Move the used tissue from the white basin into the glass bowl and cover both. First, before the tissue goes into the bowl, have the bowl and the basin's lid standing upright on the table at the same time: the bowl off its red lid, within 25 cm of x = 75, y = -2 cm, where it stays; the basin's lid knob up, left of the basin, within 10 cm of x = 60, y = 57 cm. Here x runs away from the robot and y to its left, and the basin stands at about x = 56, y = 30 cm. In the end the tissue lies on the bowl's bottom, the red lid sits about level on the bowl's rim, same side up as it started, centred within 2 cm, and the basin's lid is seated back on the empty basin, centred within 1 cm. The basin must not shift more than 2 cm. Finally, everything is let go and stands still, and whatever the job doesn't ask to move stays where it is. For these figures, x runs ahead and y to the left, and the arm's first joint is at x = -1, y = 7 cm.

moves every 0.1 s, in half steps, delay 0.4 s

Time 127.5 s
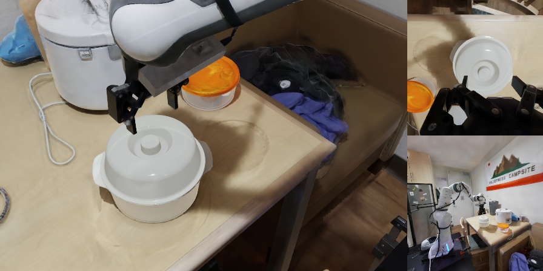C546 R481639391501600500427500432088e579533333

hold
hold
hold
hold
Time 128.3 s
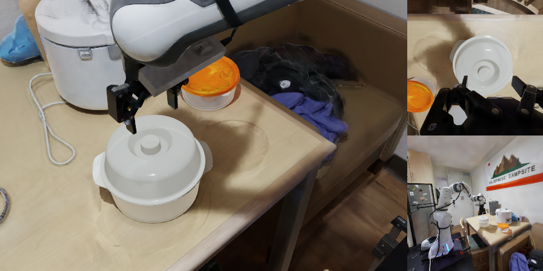C546 R481639391500600500427500432088e579533333

hold
hold
hold
hold
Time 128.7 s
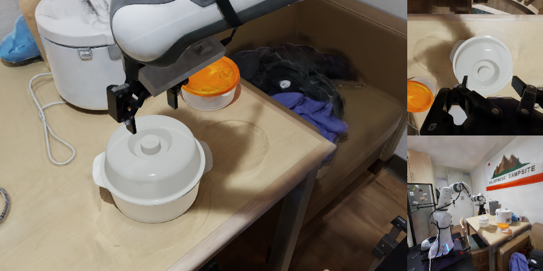C546 R481639391500600500427500432088e579533333

done
